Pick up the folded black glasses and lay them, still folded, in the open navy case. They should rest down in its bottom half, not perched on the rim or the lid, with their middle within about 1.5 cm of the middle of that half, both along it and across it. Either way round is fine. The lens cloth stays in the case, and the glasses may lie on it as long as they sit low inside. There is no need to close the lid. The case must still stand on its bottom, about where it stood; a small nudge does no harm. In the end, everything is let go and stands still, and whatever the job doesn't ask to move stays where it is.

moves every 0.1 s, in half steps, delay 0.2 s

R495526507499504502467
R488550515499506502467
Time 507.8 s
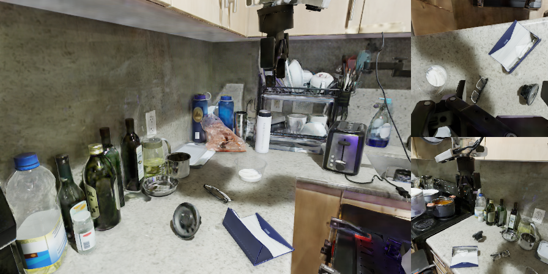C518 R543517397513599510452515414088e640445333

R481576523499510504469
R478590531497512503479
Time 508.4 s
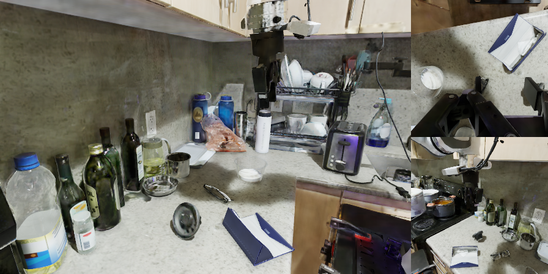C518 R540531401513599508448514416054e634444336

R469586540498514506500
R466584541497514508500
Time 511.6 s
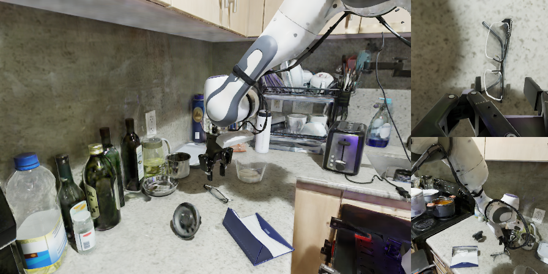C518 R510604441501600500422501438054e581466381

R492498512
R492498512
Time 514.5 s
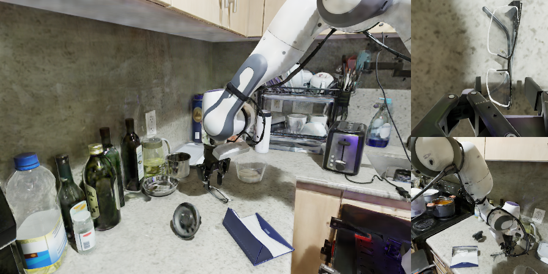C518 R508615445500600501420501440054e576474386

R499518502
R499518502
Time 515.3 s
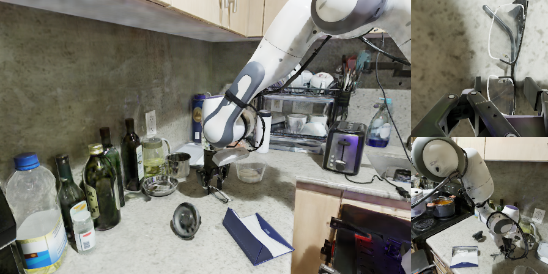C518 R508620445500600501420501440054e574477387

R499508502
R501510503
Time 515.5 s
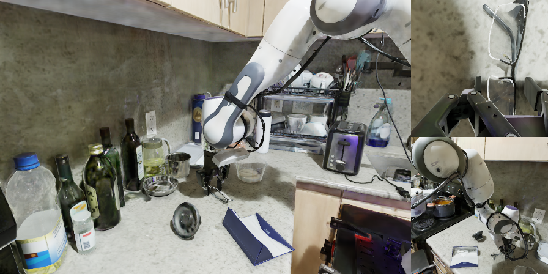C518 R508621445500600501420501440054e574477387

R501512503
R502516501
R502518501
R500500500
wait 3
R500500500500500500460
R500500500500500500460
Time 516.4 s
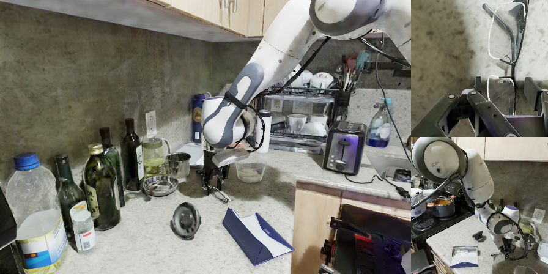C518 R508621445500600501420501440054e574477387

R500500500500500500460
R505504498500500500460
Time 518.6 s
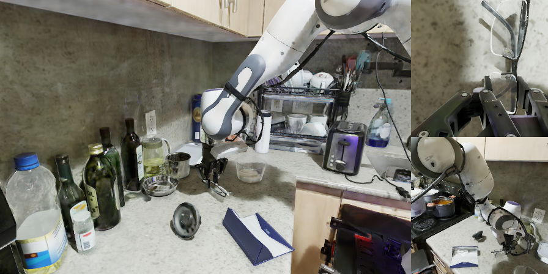C518 R506613447499600501420500440033e576474386

R530424451
R528448452
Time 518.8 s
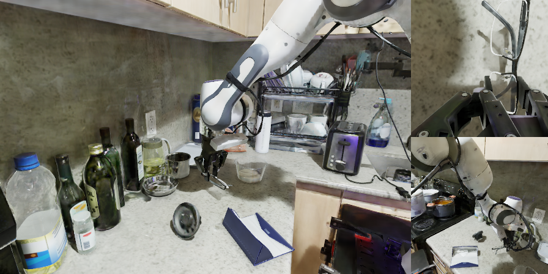C518 R506606447499600501420500440033e578470384

R525464460
R522476469
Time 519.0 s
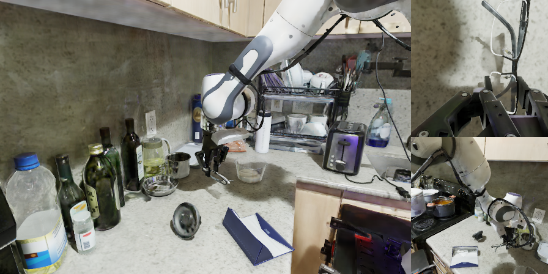C518 R506602445499600501420500440033e580467382

R518482474
R516484478
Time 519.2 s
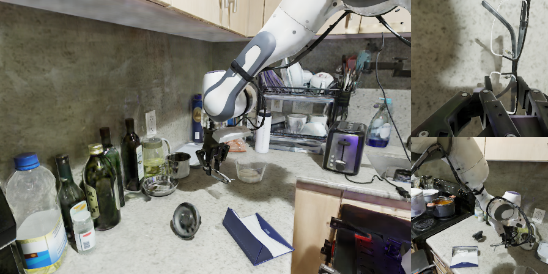C518 R507600444499600501420500440033e581466381

R514482478
R513482481
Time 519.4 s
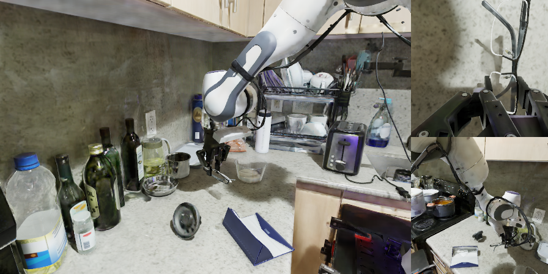C518 R508600443499600501420500440033e581466381

R509484486
R506490494
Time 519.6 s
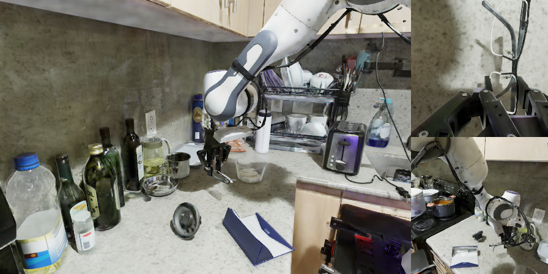C518 R508600442500600500420500440033e582465380

R504498499
R501502503
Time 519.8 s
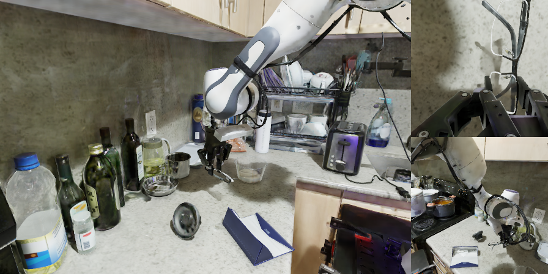C518 R509598441500600500420500440033e583464379

R501506504
R498504506
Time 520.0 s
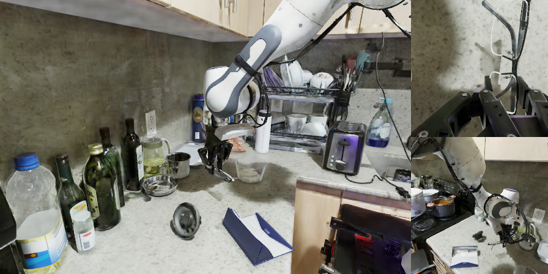C518 R509597440500600500420500440033e583463378

R498504506
R498504506
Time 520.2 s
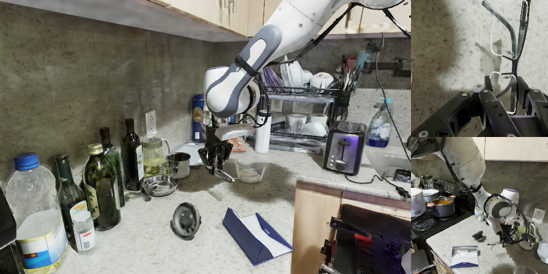C518 R509597440500600500420500440033e583463378

R498504506
R498504506
R496504505
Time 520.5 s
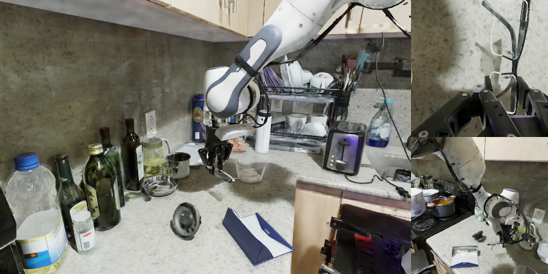C518 R510597440501600500420501440033e583463378

R497504503
R495504502
R495504502
R495502502
R494502504
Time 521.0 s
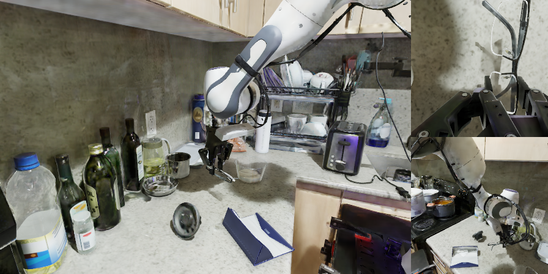C518 R510598440501600500420501440033e583463378

R494500504
R494500504
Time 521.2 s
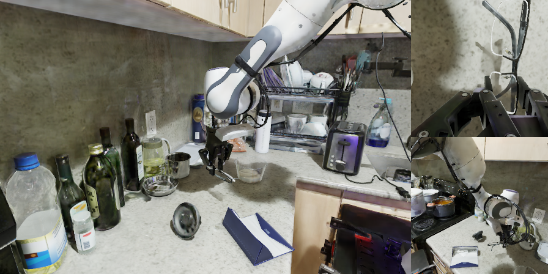C518 R510598440501600500420501440033e583463379

R497500503
hold
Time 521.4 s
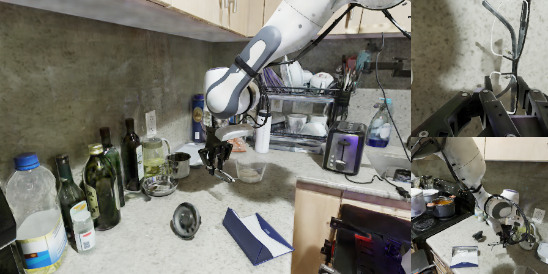C518 R510598441501600500420501440033e583463379

hold
hold
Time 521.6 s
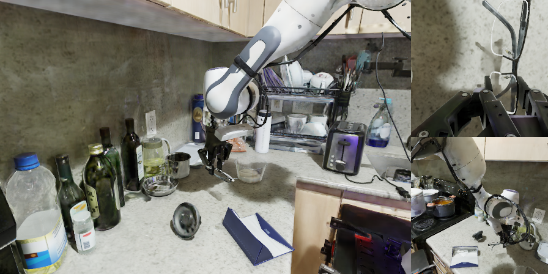C518 R509598441501600500420501440033e583463379

hold
R514492479495502509490
R526484456490506517490
R543480433483508524490
R561474413482508527490
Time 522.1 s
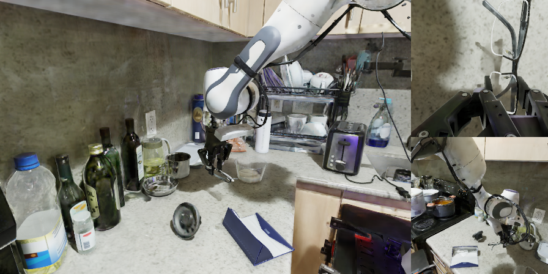C518 R509598440500600500419500441033e583463379

R571470408482506527490
R577470404483506530490
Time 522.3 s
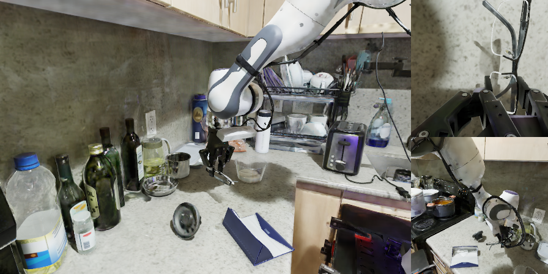C518 R510598437494600496418493444033e585462378

R580472401485506531490
R581476404487506529490
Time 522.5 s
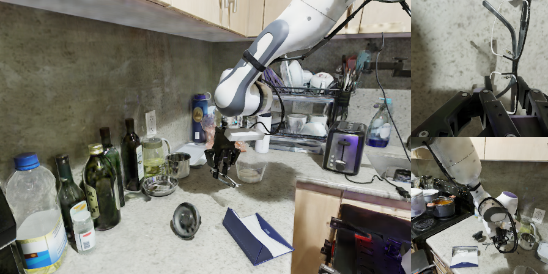C518 R514598431488599490417484447033e589459377

R584482407488506528490
R583486409491506526490
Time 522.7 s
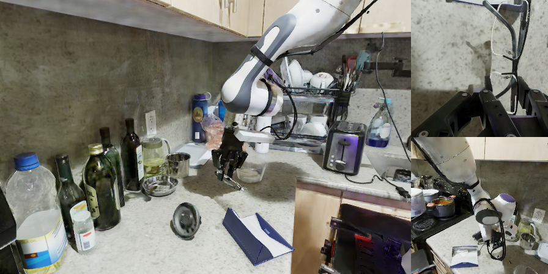C518 R517597425480597486417475450033e594456375

R582488412491506526490
R579496416492506527490
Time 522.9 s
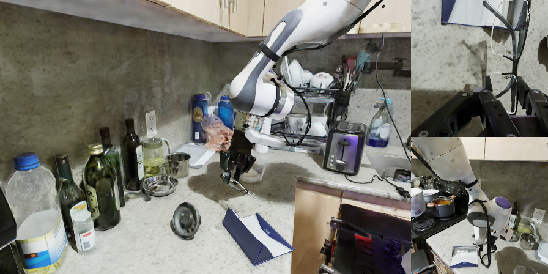C518 R521597418472594482418467454033e598453372

R574500422493506525490
R568504429496506522490
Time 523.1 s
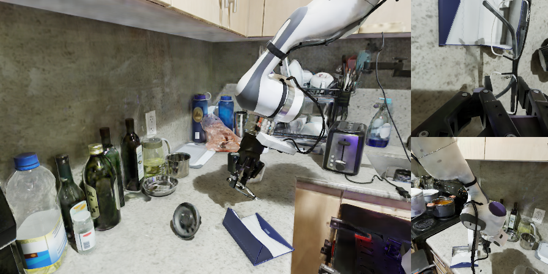C518 R525597413467592479419461456033e600451370

R556502437495504520490
R541496455499502515490
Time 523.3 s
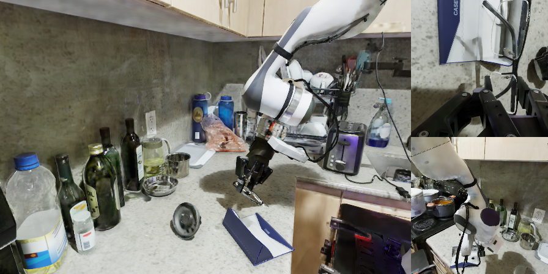C518 R530598407459588477421453461033e602450368

R530496464499502515490
R523498470499502515490
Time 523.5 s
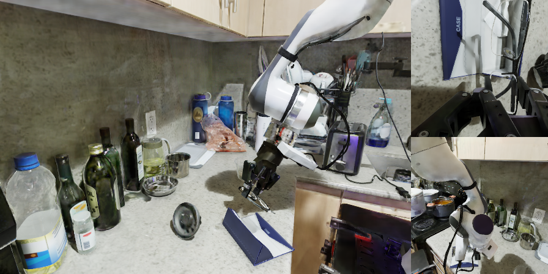C518 R533600403456586476422450463033e603449367

R522500469497502514490
R523502472497500514490
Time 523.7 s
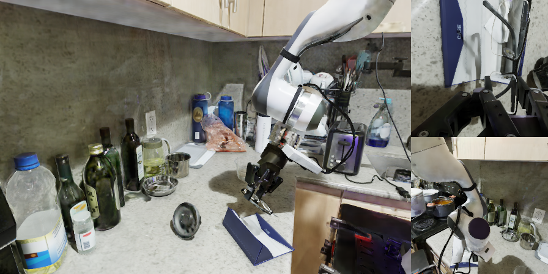C518 R534600401453585476423448464033e603449366

R519504475498500512490
R519506477498502512490
